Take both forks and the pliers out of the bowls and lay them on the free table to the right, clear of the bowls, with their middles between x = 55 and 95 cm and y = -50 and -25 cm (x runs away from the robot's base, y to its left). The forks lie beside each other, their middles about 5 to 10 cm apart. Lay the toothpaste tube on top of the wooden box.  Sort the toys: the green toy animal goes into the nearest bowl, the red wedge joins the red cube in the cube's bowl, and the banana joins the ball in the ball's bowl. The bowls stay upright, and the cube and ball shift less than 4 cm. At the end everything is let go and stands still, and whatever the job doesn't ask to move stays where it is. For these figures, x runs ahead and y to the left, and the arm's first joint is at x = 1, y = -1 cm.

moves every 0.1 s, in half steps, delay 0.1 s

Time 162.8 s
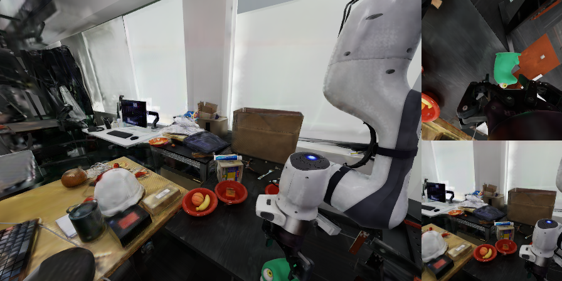C521 R551625309502600500534499406083e590460312

R504484496
R503484503
R504484504
R504484504
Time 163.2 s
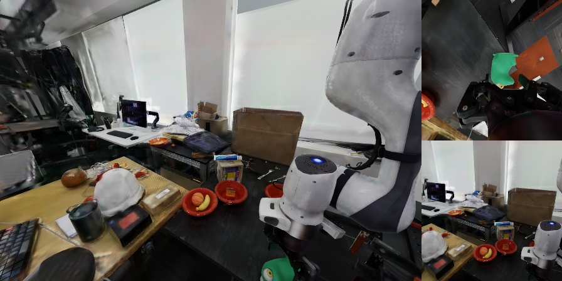C521 R552625307502600500536499407083e589459309

R504484502
R503488500
R500492497
R500496497
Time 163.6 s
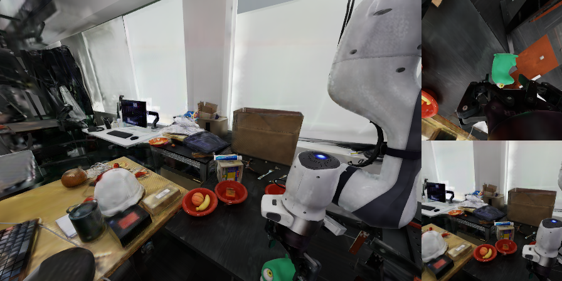C521 R552624308500600499536500407083e590458309

hold
hold
hold
R499504501
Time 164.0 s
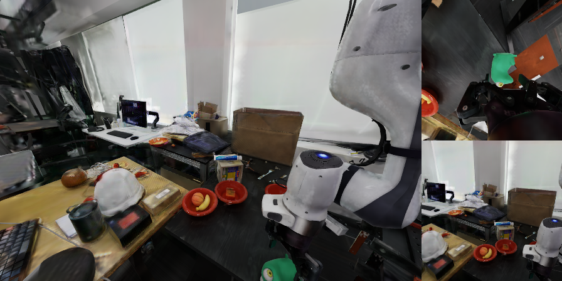C521 R552623308500600500536500407083e590458308

R499504501
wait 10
R500524500
R501544501
R500564500
R497576497
R496574496
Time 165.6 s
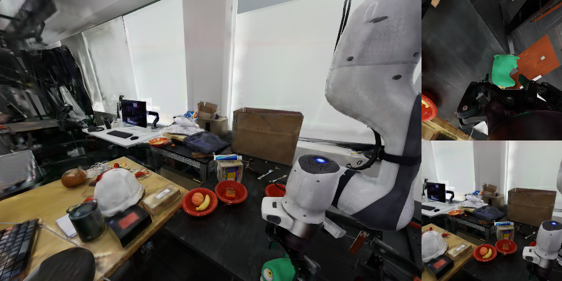C521 R553627308500600500535500406083e587462308

R493568495
R492556497
R492546499
R491536502
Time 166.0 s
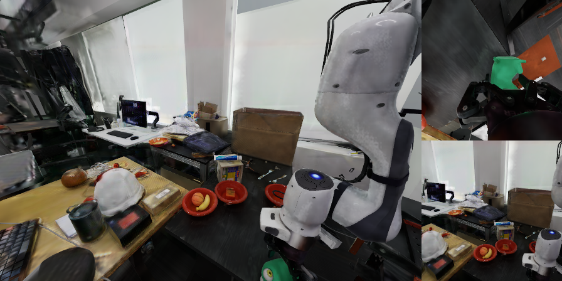C521 R553637308500600499536499407083e581470306

R491528502
R493518501
R494512500
R494506500
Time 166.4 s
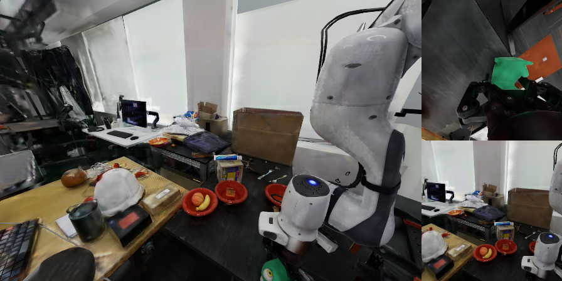C521 R553640308500600499536499407083e579474305

R496502498
R496502498501504501460
R496502498501504501460
R497502497501502501460
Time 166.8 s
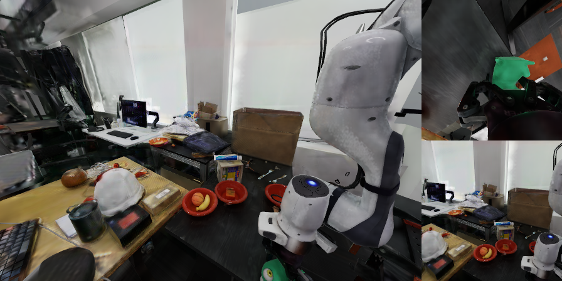C521 R552641308500600499536500407075e579475305

R500500497500500500460
R501500499500500500460
R502500496499500499460
R502500496499500499460
